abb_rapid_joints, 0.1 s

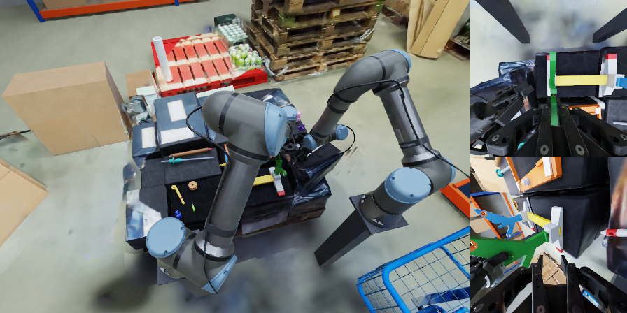R joints -76 -146 -115 -39 146 -10, 390 -212 97, -45 74 -50, -12 -61 -78, 41. L joints -131 -133 -95 -40 90 -221, 406 -129 179, -1 0 -100, 0 100 0, 13. Camera -264 245 1146, 59 -12 -79, -22 -98 -1
T_ROB_R: MoveAbsJ [-76.2,-146.0,-115.5,-38.8,146.3,-9.8], vmax, fine, tool0;
T_ROB_R: g_MoveTo 41.5;
T_ROB_L: MoveAbsJ [-130.8,-132.9,-95.5,-40.4,89.7,-221.2], vmax, fine, tool0;
T_ROB_L: g_MoveTo 13.3;

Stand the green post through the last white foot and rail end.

T_ROB_L: MoveAbsJ [-130.8,-133.2,-95.4,-40.2,89.7,-221.2], vmax, fine, tool0;
T_ROB_L: g_MoveTo 0.2;
